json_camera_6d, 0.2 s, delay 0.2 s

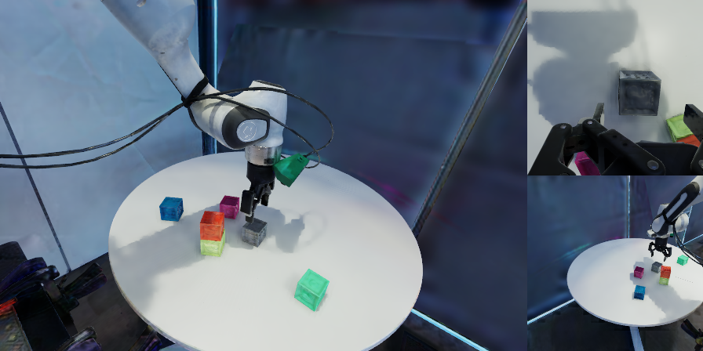R -18 106 673, -9 88 47, -44 39 -81, 88. Camera 509, 9 -88 -47
{"arm": {"position": [-0.018, 0.106, 0.673], "rotation": [0.894, 0.278, -0.352, -0.440, 0.391, -0.809], "gripper": 0.088}}

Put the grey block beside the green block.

{"arm": {"position": [-0.021, 0.130, 0.686], "rotation": [0.894, 0.280, -0.349, -0.438, 0.390, -0.810], "gripper": 0.088}}
